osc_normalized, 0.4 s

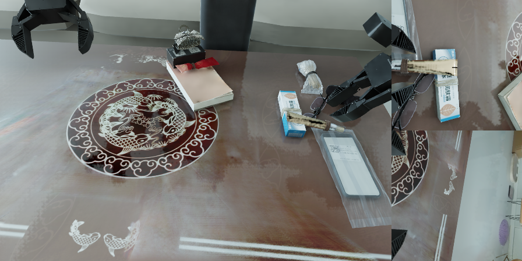R 472 -337 191, 78 23 -58, 28 -96 0, 94. L 417 264 72, -3 -52 -85, -100 6 0, 42. Camera 893 -14 493, -66 -7 -75, -11 99 1

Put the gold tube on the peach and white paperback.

[0.000, 0.000, 0.000, 0.000, 0.000, 0.000, -1.00, 0.020, 0.029, -0.023, -0.016, 0.005, -0.017, 0.13]
